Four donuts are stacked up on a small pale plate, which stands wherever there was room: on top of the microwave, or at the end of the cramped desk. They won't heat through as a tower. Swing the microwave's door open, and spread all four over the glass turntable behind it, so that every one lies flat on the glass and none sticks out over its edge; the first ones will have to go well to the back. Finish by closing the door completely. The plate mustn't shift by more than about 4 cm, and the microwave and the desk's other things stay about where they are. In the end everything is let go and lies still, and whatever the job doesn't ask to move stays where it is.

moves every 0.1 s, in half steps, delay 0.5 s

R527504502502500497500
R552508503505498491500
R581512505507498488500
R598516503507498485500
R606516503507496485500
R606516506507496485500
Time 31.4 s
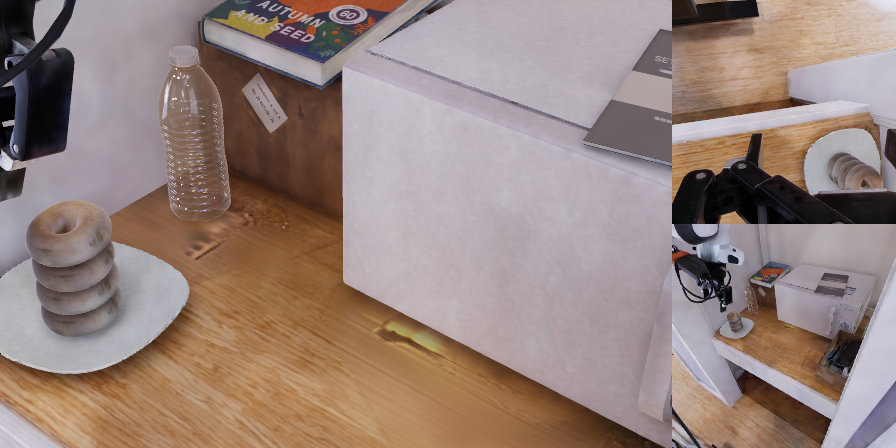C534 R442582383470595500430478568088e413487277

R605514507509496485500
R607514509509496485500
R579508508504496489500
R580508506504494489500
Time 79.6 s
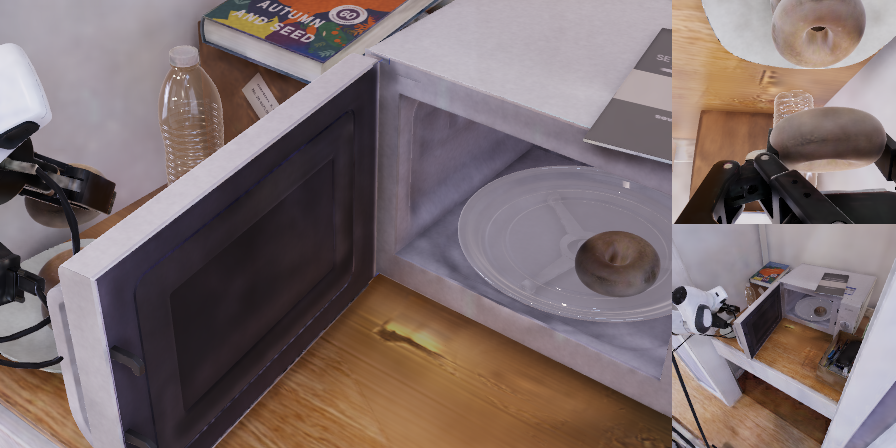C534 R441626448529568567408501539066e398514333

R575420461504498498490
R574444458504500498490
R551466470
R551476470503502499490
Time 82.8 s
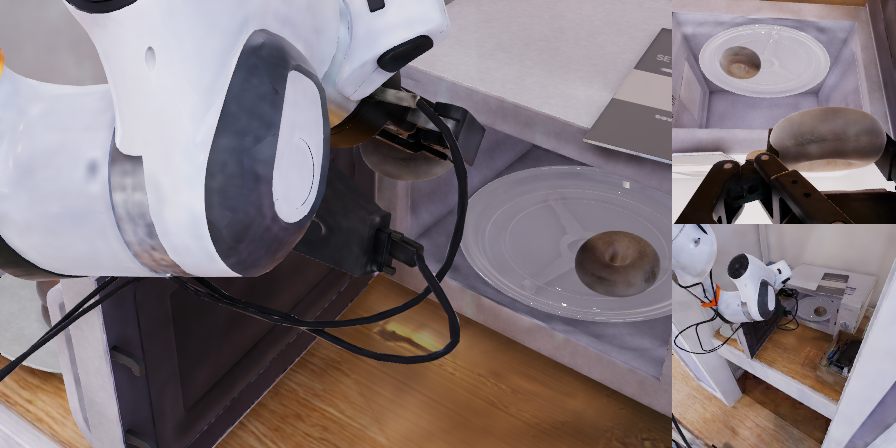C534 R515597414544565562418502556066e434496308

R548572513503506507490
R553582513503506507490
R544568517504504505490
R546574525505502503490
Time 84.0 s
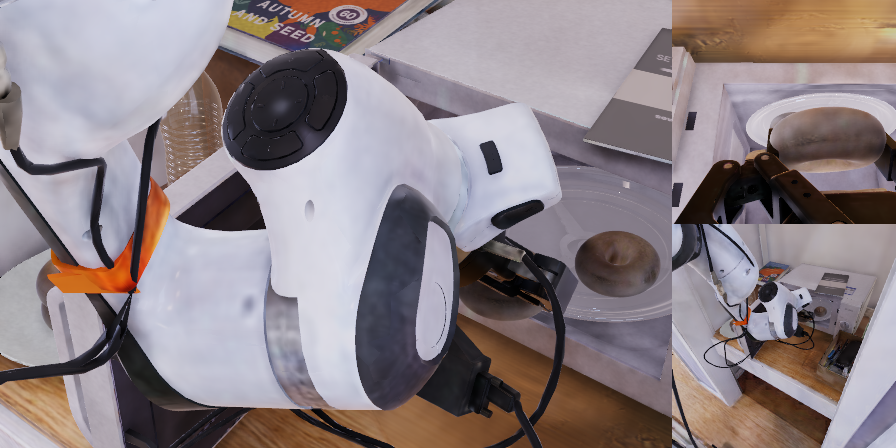C534 R534625409546572552422503563066e448511321

R556540569511498497490
R557532572511500497490
R558528575510500499490
R560522578511500497490
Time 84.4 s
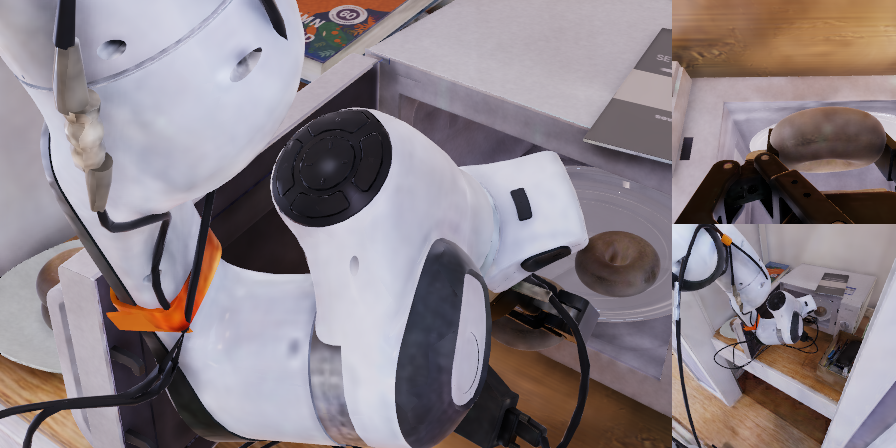C534 R540635412546571553423502564066e456521326

R563520582515500495490
R561522577517500491490
R556526569520500491490
R541528553516500493490
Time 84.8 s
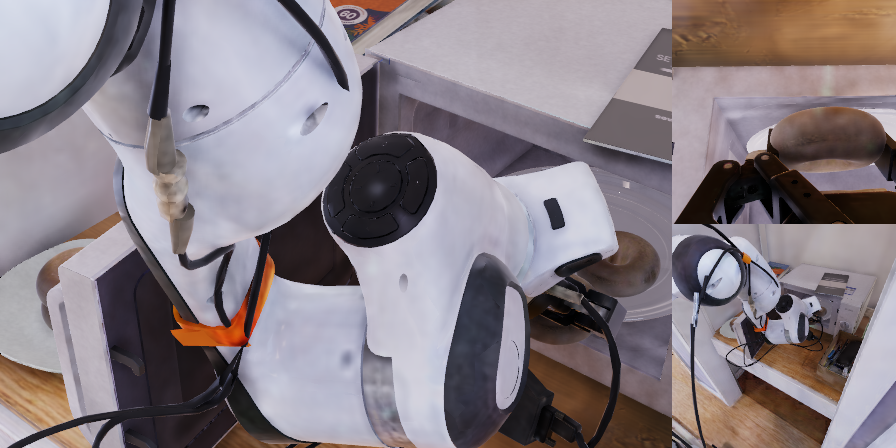C534 R548638421547569555423502563066e461530330

R537526548519500493490
R532522543519500493490
R530520539518498490490
R524520531514498492490
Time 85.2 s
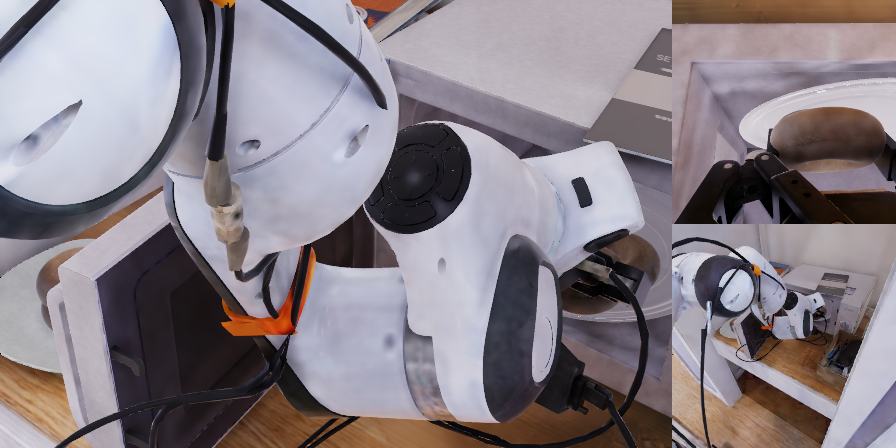C534 R555637430550564558423502563066e464537332

R521520527514498492490
R518520525513498494490
R519520523513498494490
R519520523511500493490
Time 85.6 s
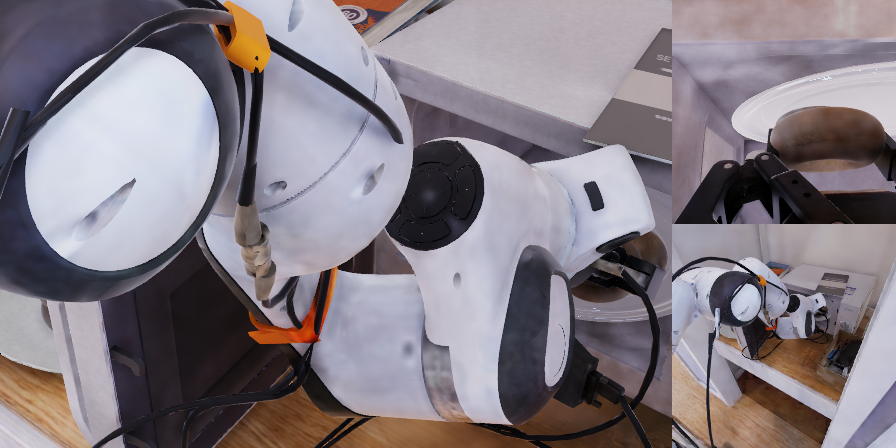C534 R559638435552560561423501564066e466545334

R519520523512500491490
R514520520511498493490e513556501
R507520516510498495490e514548499
R503520511508498498490
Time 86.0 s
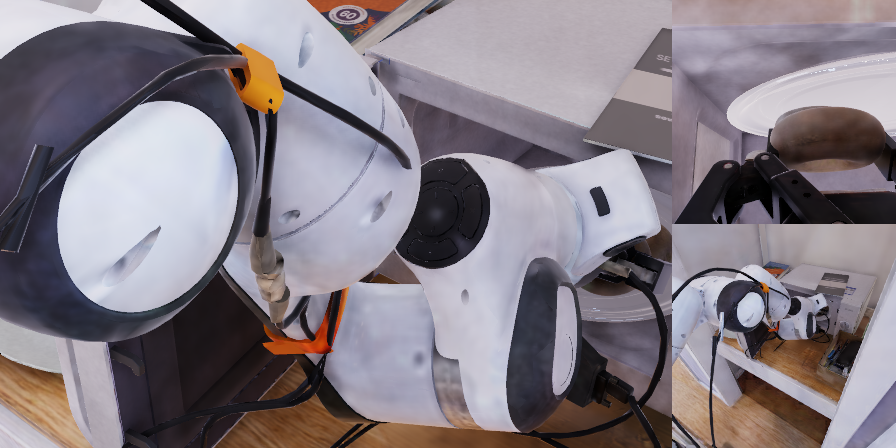C534 R561638438553556564423501563066e467550335

R502518508507498500490
R504518505507498500490
R503518502507500500490
R503518502507500500490
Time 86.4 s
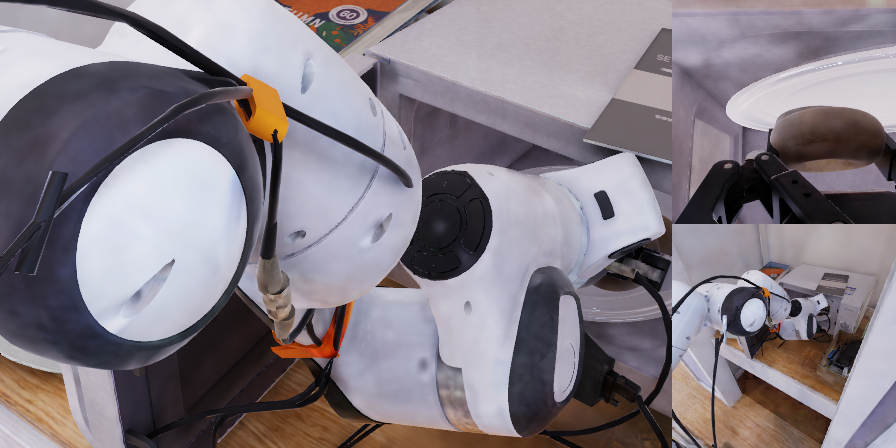C534 R564638440555553565423502564066e467553336

R501514503
R499510502
R499508502
R498508499
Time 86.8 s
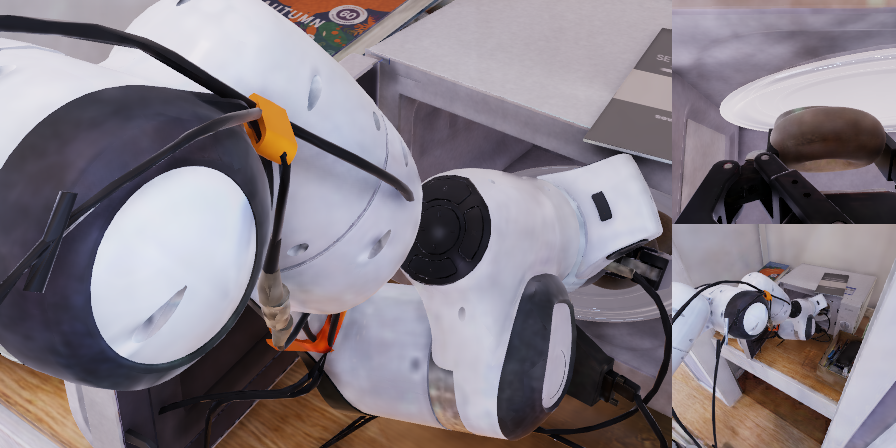C534 R564639441555552566423502563066e468555335

R497508498
R497508498
R497508498
R497508498
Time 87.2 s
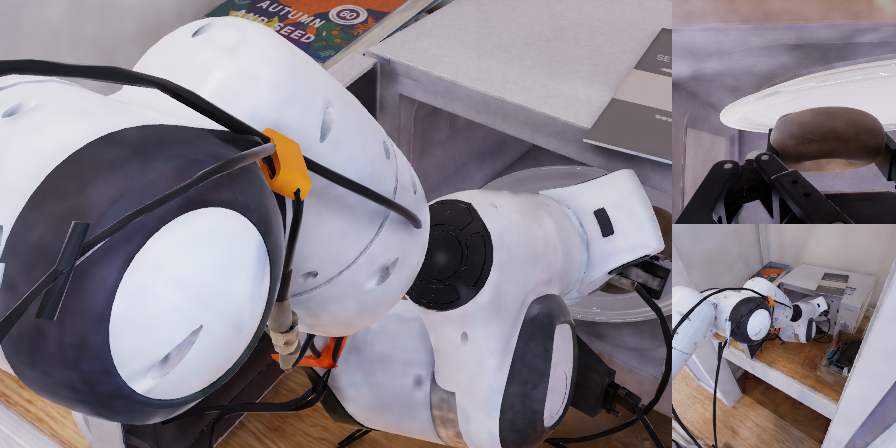C534 R564640441555549568423500563066e469558335

R497508498
R497508498
R497508498
R497506498
R482506480
R467506461495500504490
R465510460491500506490
R469512463487500511490
R476508469488500509490
R481500477490500505490
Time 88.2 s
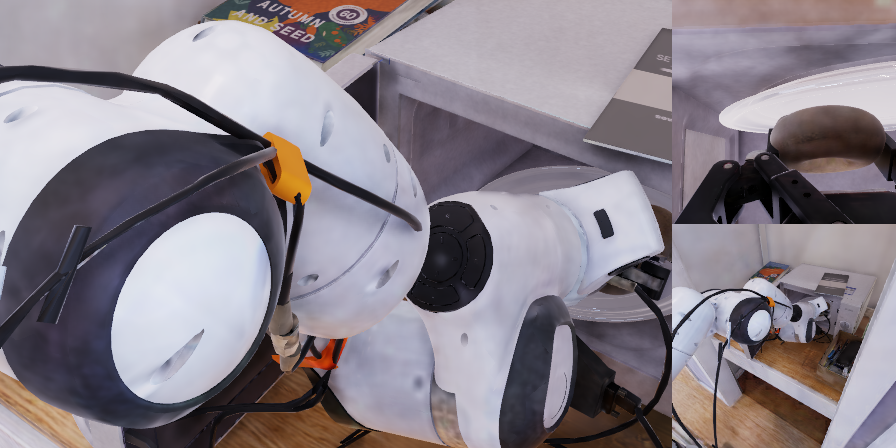C534 R564640442555549568423500563066e469558335

R485494482492498505517
R486494485493498503517
R488494486496498502517
R489486487497498501511
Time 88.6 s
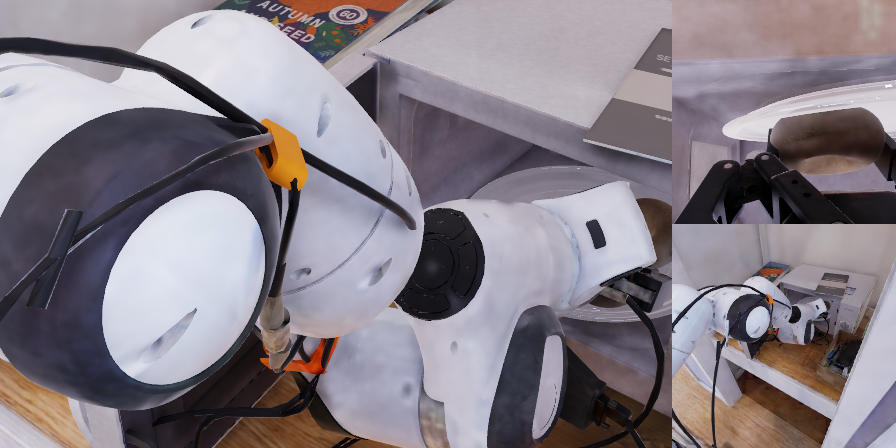C534 R562642439554551566423499564066e468556335

R494484487
R497484489
R501484494
R504486498
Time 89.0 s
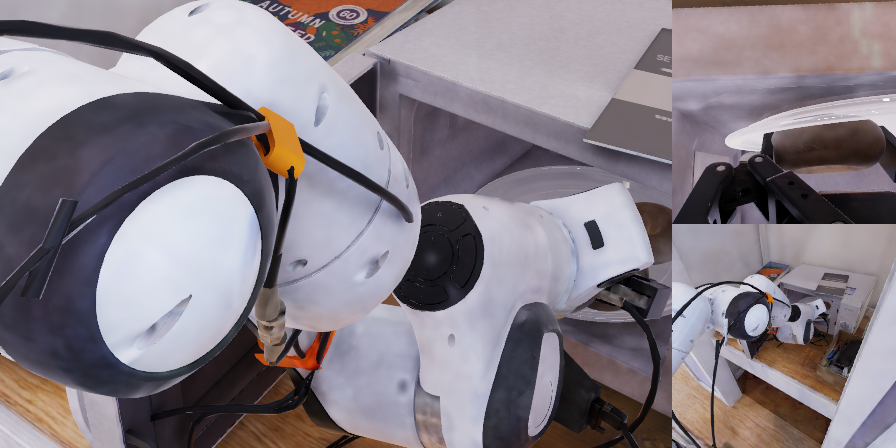C534 R561644438553554565423500564077e468554335

R506490501
R505494503
R504498505
R501500505
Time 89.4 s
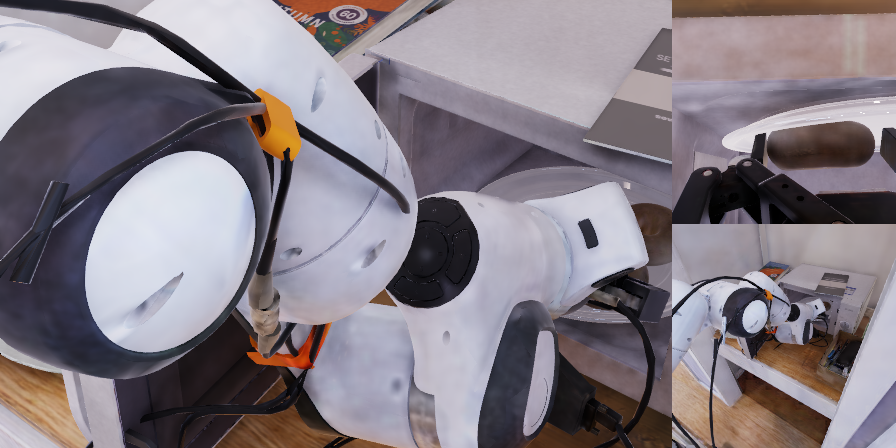C534 R559643436552556564422500563083e468551335

R487490487501500503500
R474480470498500503500
R456466450495500504500
R443454435493500508500
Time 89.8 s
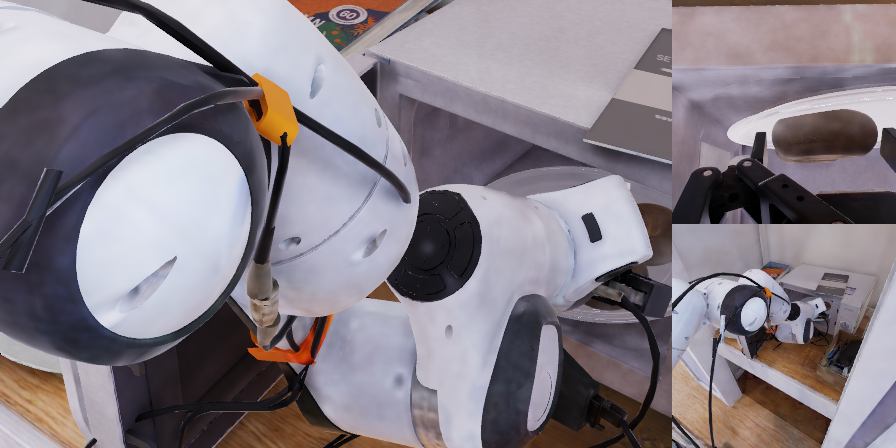C534 R560642436553556564422501563083e467550334

R436452431491500506500
R419436425490500508505
R408422421489498510505
R395406423489498510500e436350436
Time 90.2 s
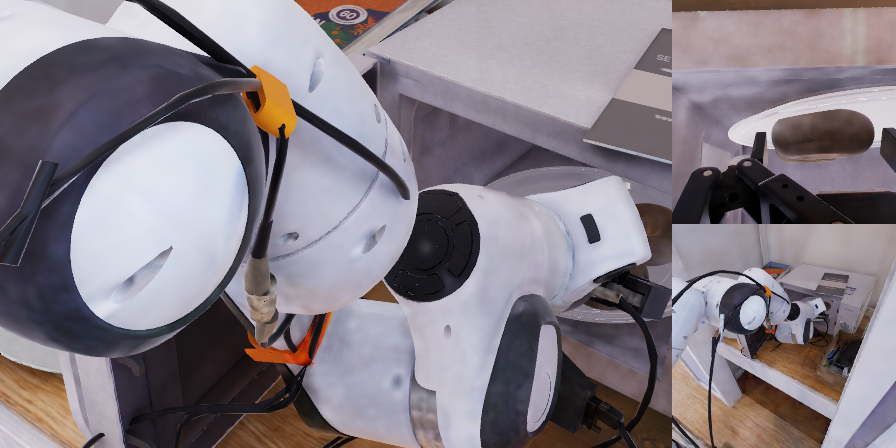C534 R559641434552556564422500563083e467547334

R392394423489496510500
R399402432489496507500
R405414440487494506500
R430446458488496504500
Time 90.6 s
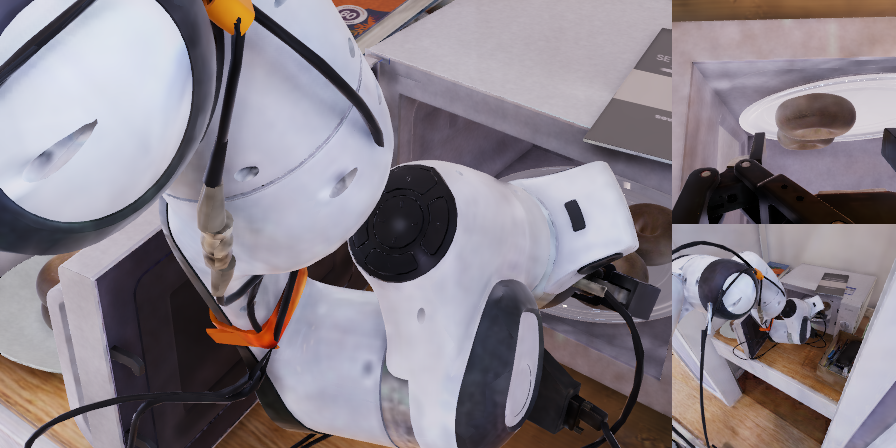C534 R550633425550560562422500563088e462532329

R455472473490496501500
R475490487493496500500
R490500497494496499500
R497500501495496497500
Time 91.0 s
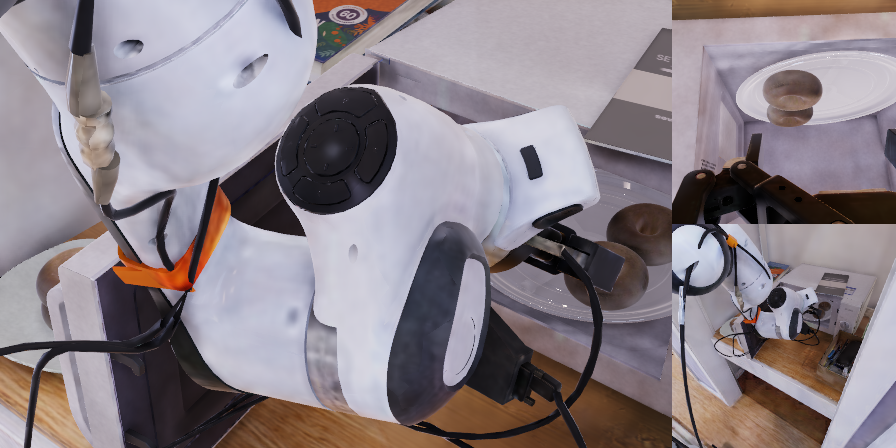C534 R538619416547564561422498563088e455515322

R500498504498496496500
R500496507
R501496505
R504496505
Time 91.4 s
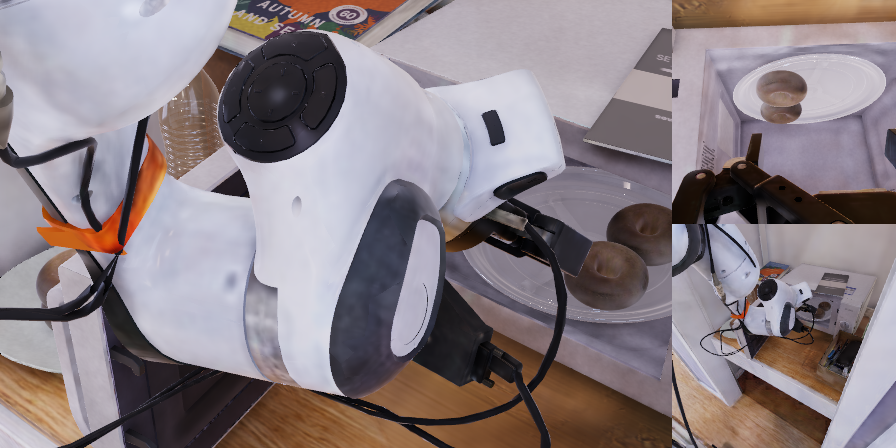C534 R533615412546566559422498562088e450508317

R506496501
R506498501
R506498501
R503500502
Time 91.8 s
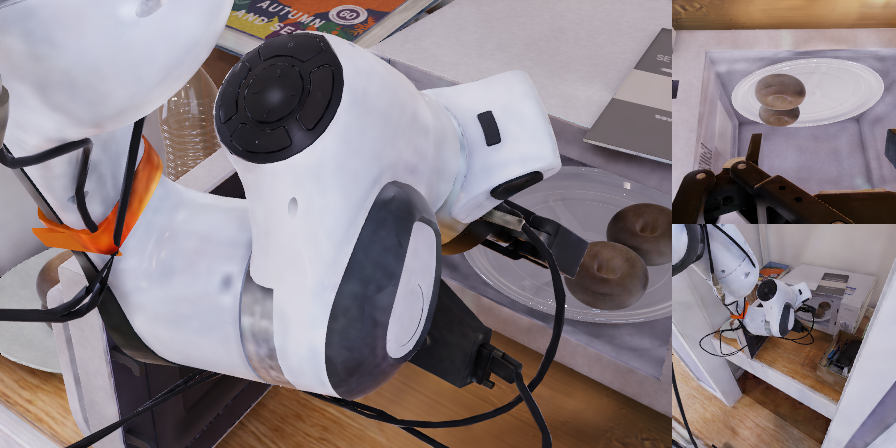C534 R532616413545566559421500561088e450508317

hold
hold
hold
R488480516
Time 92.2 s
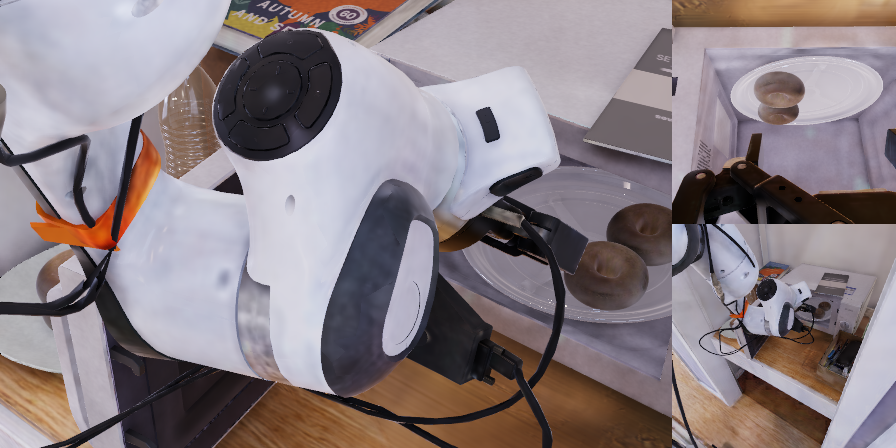C534 R532615413546566560421500561088e450508316

R475462529
R452432548500498500500
R434410563
R418396570500496500500
R412392568499494497500
R413412555499494497500
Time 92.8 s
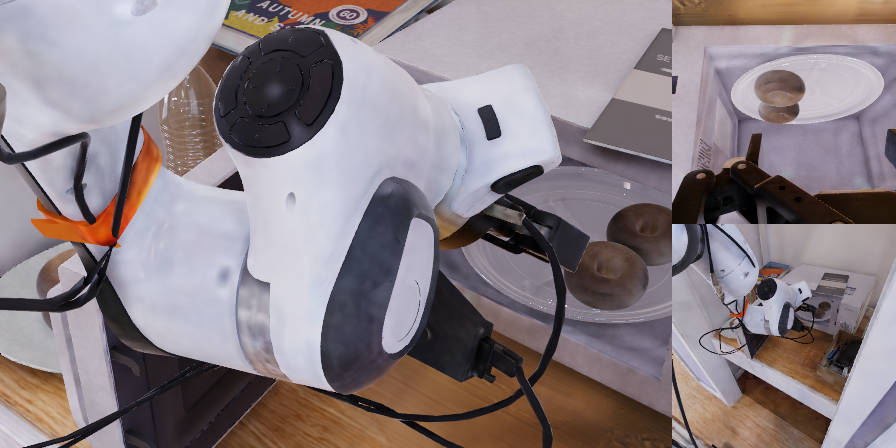C534 R532614414546566560421500561088e449507316

R420432543499494497500
R425450534498494499500
R450470517
R445478514498494499500
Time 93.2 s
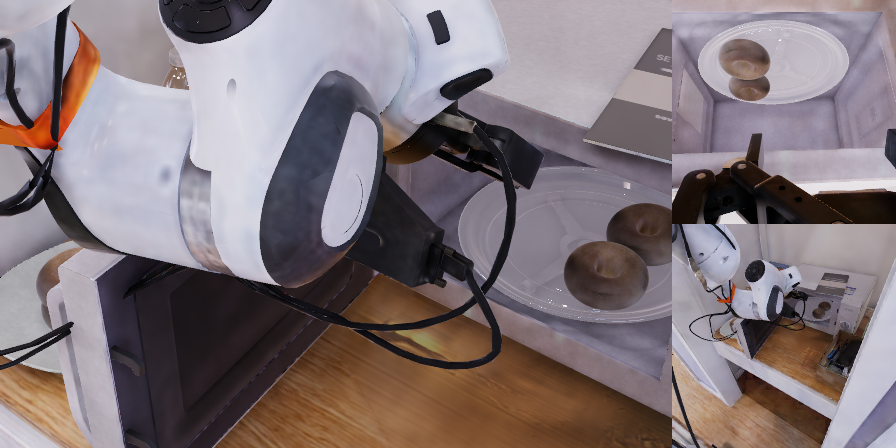C534 R523602424544566561420499560088e441503315

R437482511498494499500
R422482516498492499500
R434488509498494499500
R428492508498492499500
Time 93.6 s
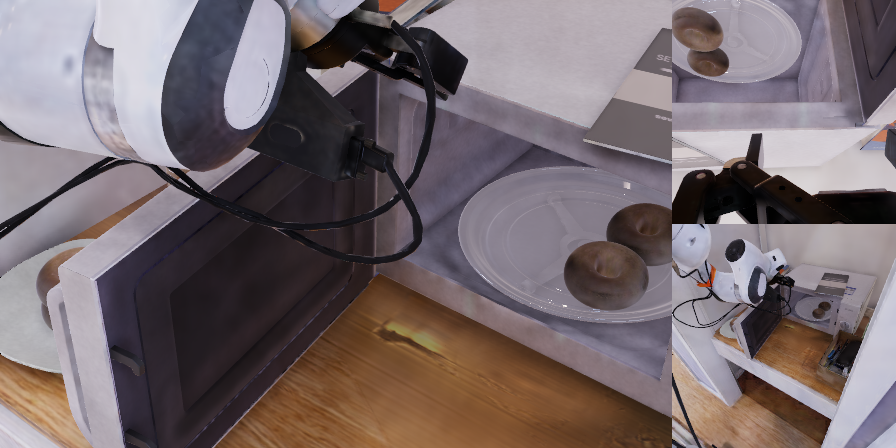C534 R509590434542565563417499556088e431499314

R426498502498490499500
R416500503498488499500
R433498499500490500500
R430498500500490500500
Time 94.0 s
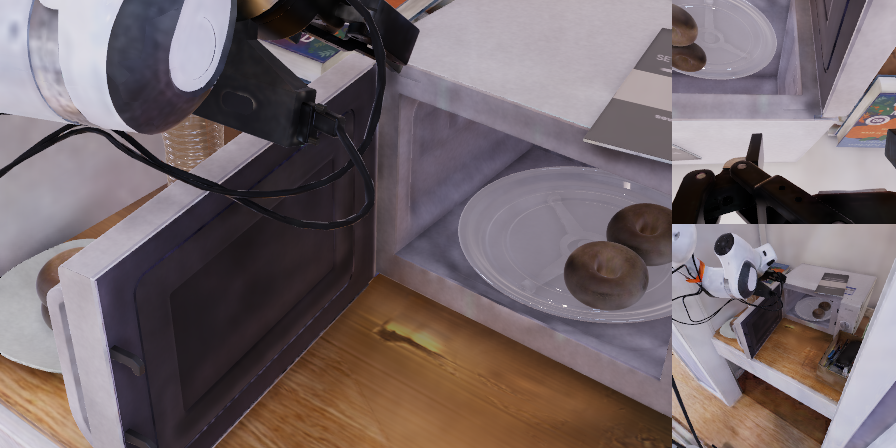C534 R499587438540566564415500553088e425498313

R426498499500490500500
R415500502498488499500
R431498503500490500500
R428500503500490500500
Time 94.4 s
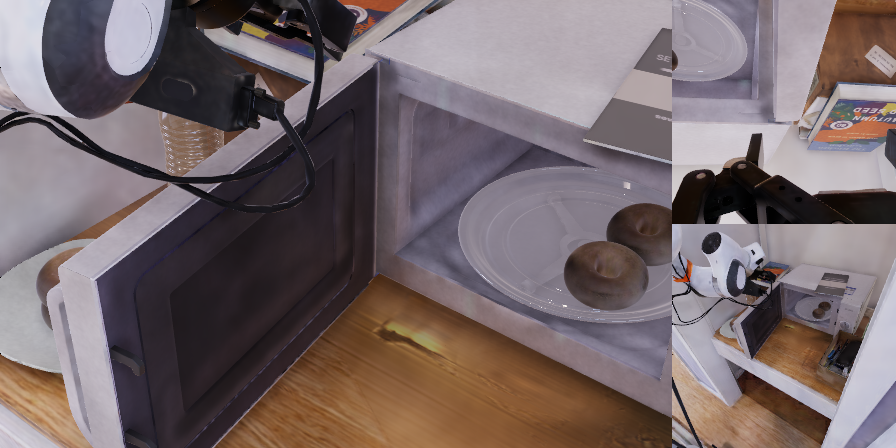C534 R487588440536566566412500548088e421497313

R428498503500490500500
R418498504499488497500
R433496502501490498500
R429502502500490500500
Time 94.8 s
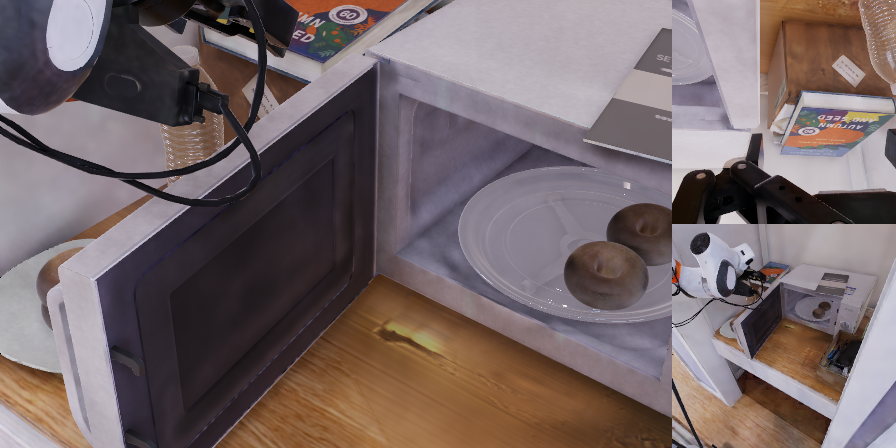C534 R477588442533567567410500544088e418496312

R429504502500490500500
R419506503498490499500
R436504501501492498500
R437518497501494498500
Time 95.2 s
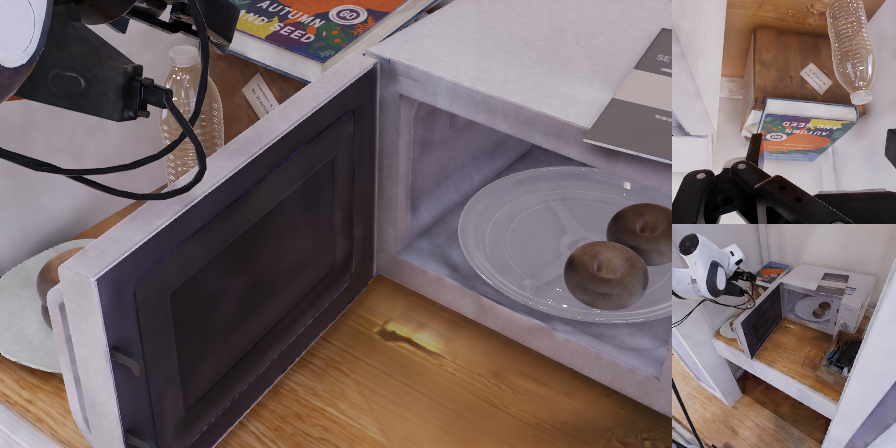C534 R464589445528567568408500539088e413496312

R440532494499494497500
R437544492
R455532496
R465542493503500495500
